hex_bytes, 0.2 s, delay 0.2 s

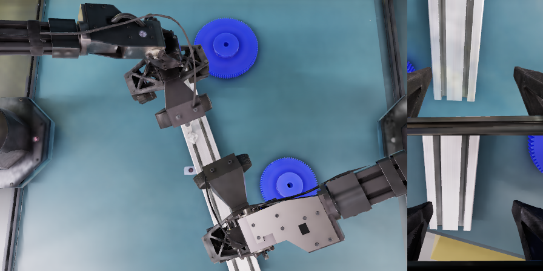R 62 687 -19, 2 100 -1, 91 -2 41, 72. L -82 684 266, 0 100 1, -92 0 -39, 73. Camera 787, -3 97 23, 100 3 0

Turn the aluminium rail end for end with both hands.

80C8047FF8007F97FA0008008057FF8008007F8012
